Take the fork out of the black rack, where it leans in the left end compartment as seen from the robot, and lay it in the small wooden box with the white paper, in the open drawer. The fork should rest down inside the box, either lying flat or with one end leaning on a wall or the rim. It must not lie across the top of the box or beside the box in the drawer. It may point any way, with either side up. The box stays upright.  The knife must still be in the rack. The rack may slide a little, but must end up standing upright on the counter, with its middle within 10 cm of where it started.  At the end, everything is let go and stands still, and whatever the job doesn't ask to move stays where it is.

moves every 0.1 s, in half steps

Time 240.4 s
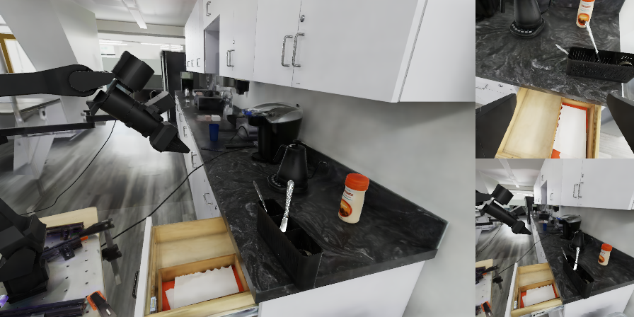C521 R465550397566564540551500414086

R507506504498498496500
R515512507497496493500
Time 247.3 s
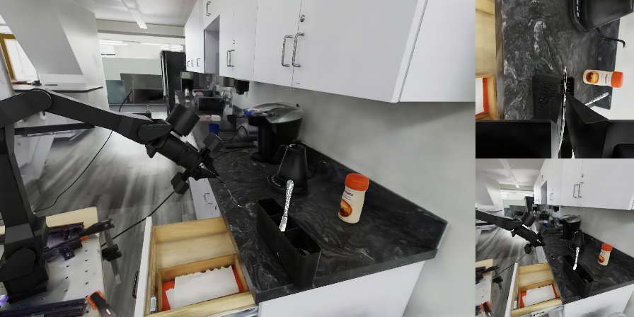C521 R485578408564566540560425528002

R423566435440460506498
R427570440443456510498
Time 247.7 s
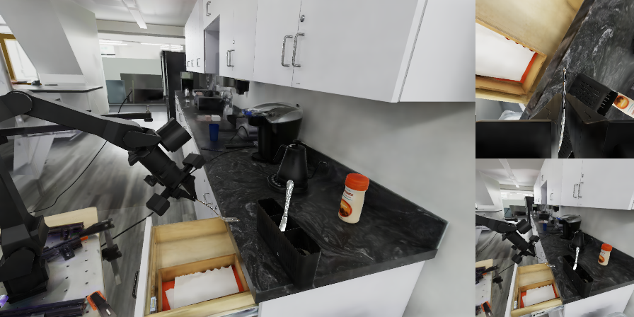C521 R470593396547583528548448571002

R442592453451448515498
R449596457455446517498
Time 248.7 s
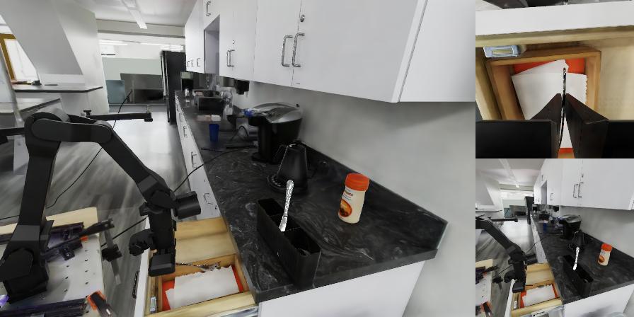C521 R453638382503600502477499597002

R499516497497492505498
R500504500
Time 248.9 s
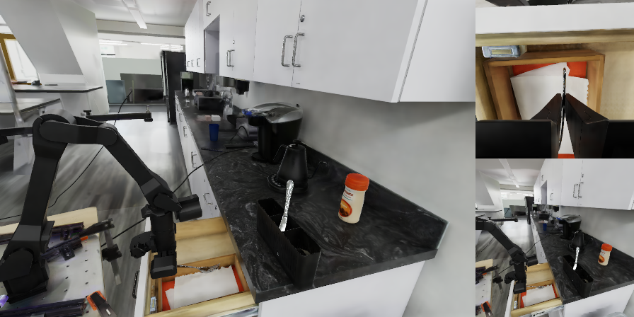C521 R453640382502600501474499597002

hold
hold
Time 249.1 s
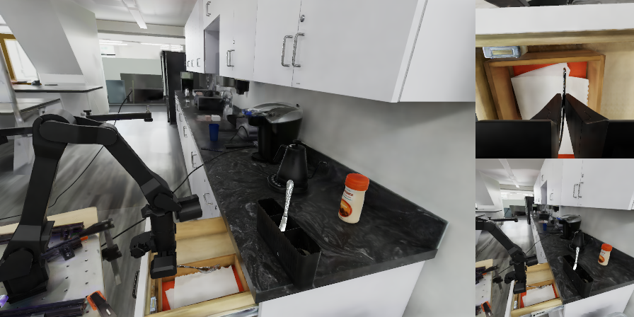C521 R453640382501600501474499597002

hold
R503510499
R504518498
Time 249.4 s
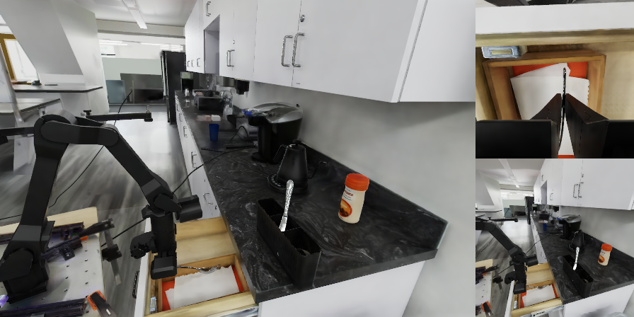C521 R454641382501600501475499597002

R504536498501496498498
R503552495
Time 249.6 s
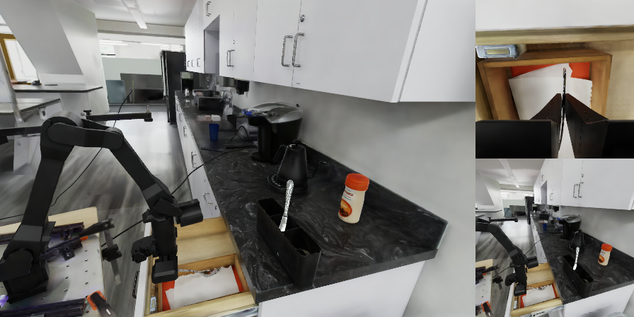C521 R454645381502600501474499596002

R501554494
R500548496500496500498
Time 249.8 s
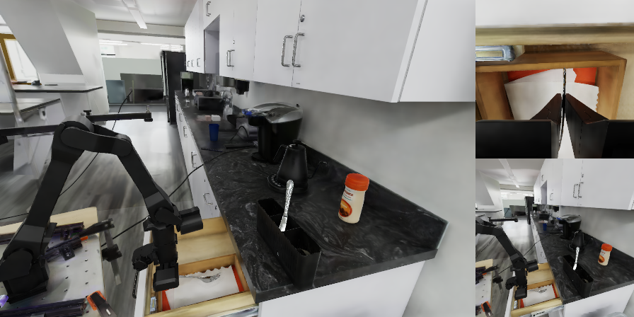C521 R454650381502600501473499596002

R499534497
R500524500
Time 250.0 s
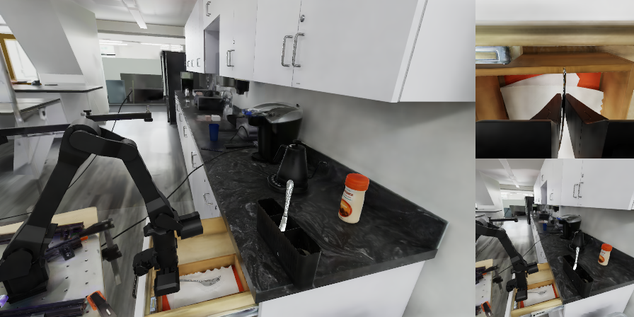C521 R454653381503600502472499596002

R499516502
R500512500
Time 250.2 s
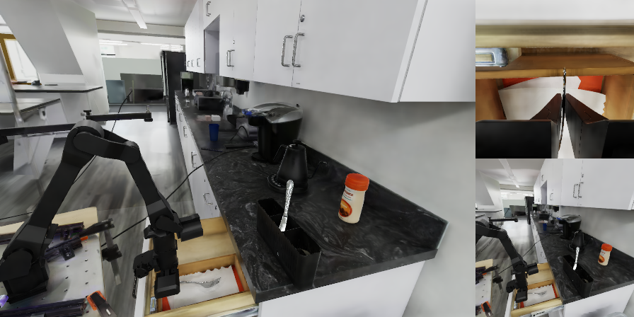C521 R454655380502600502472499596002

R500506500
hold
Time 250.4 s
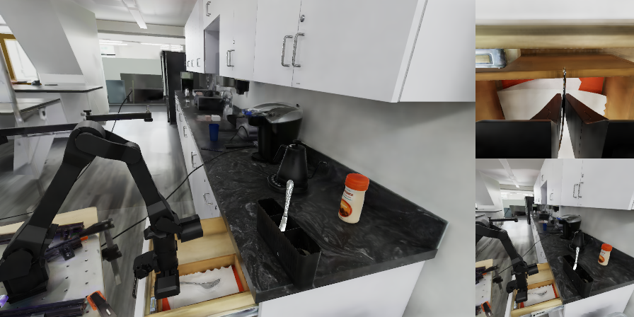C521 R454655380502600502472499596002

hold
hold
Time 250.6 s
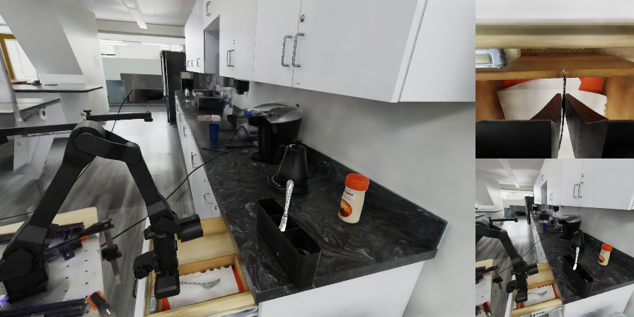C521 R454655380502600502472499596002

R499500502500500500530
R497500501499500502530
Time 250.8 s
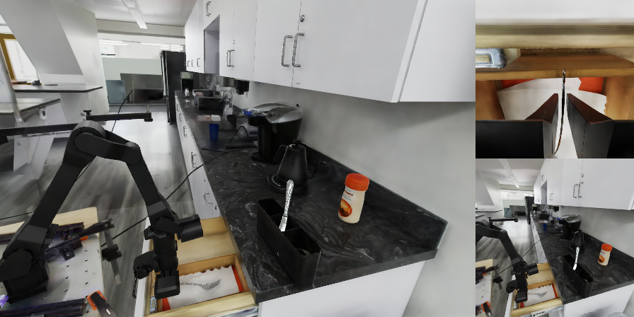C521 R454655381502600502472499596018

R498500499499500502524
hold
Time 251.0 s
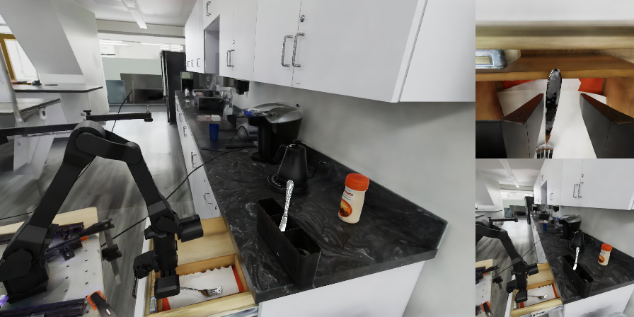C521 R454655380502600501472499596033

hold
hold
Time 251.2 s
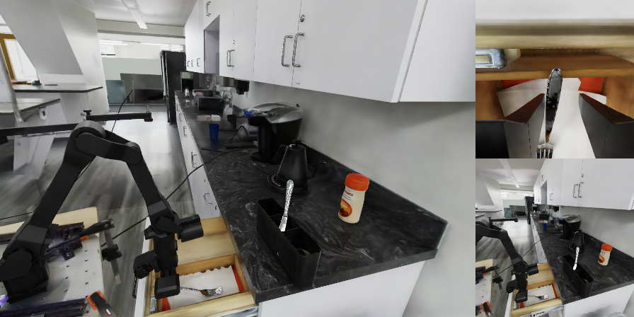C521 R454655381502600501472499596032

hold
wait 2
R500490500
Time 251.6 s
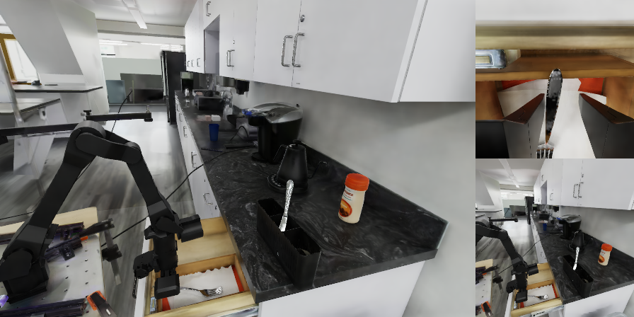C521 R454655381502600501472499596032

R502478501
R502446501501500498511
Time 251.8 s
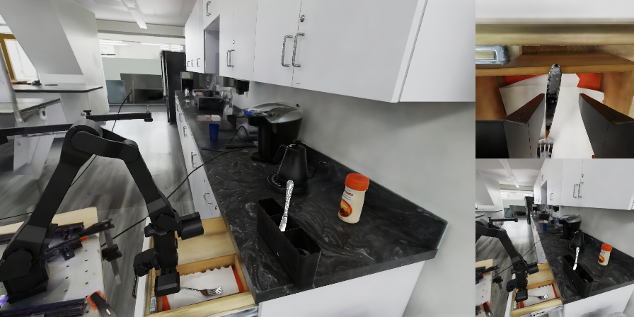C521 R455652381502600502472499596034

R502420501501500498511
R500400500500500500526
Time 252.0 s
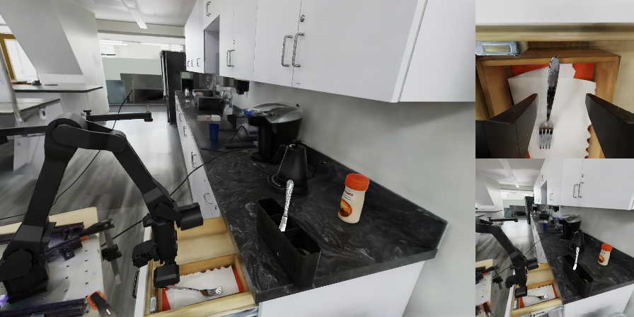C521 R455643381503600502472499596048

R500392500500500500517
R502414501500500500517
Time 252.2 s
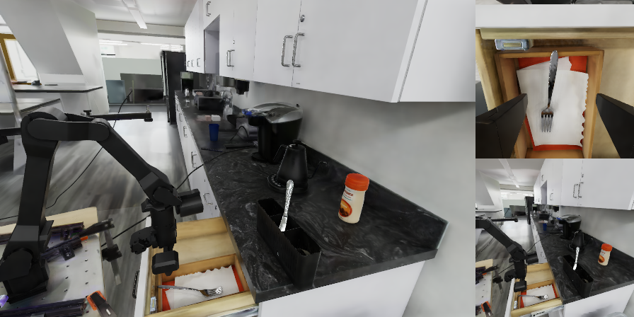C521 R455633381502600501472499596065

R502442501500500500505
R502474501500500500505
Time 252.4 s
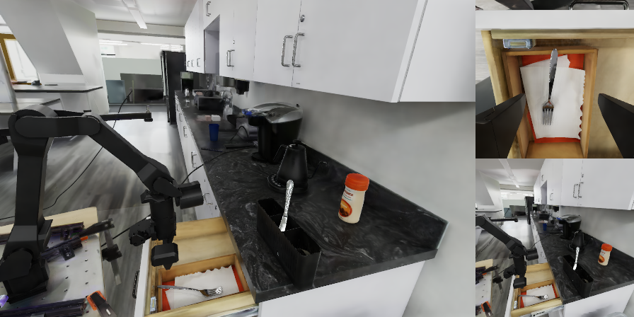C521 R455628381502600501472499596069

R500492500
hold
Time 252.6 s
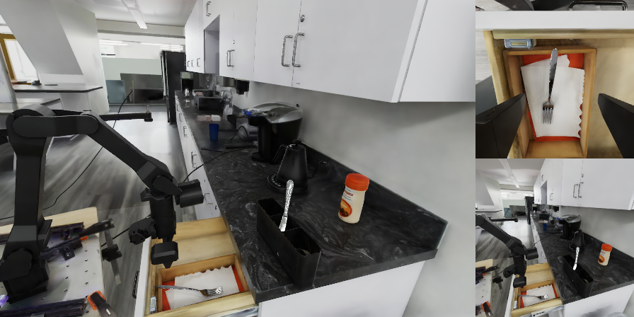C521 R455628381502600501472499596069

hold
hold
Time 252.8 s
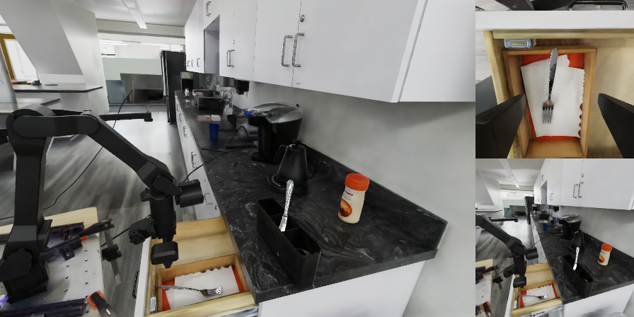C521 R455628381502600501472499596069

hold
hold
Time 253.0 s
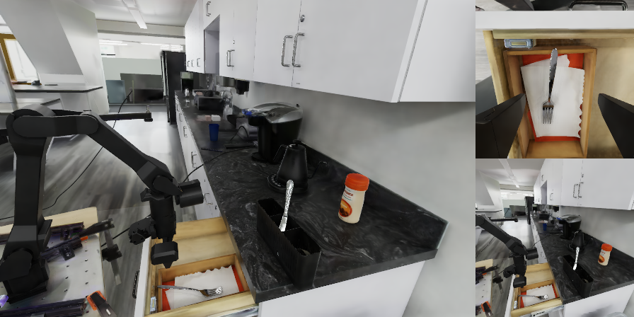C521 R455628381502600501472499596069

hold
hold
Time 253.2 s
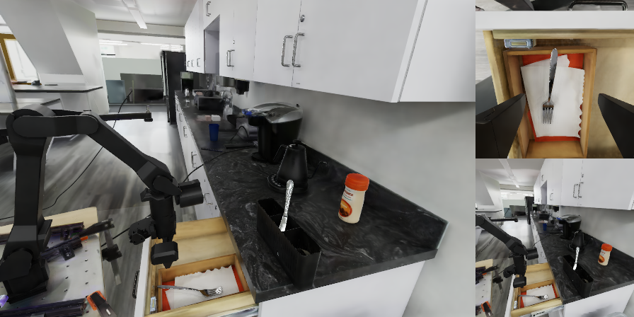C521 R455628381502600501472499596069

hold
hold
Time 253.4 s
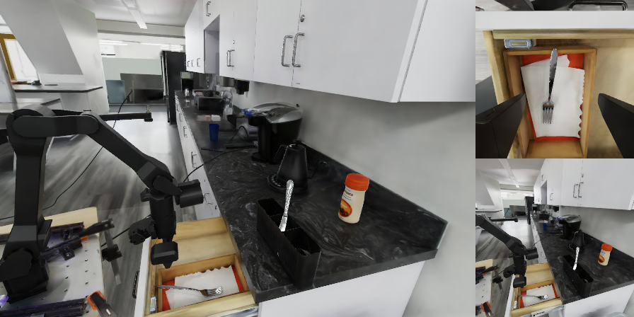C521 R455628381502600501472499596069

hold
hold
